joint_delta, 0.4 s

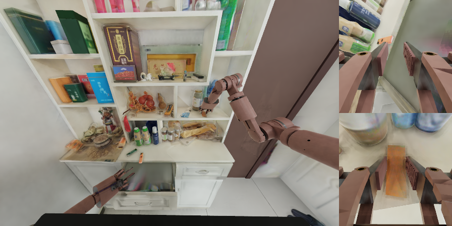R joints -18 79 80 -72 7 103 28, 705 -259 271, 64 -9 -76, -15 -99 0, 30. L joints -41 -91 139 -135 64 32 15, 382 244 32, 81 -40 -43, -57 -36 -74, 25. Torso joints 222. Base. Camera 49 -1 623, 88 2 -48, 1 -100 -1

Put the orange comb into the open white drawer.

R506498498437506578509470 L421663415510294441454506 B500500502
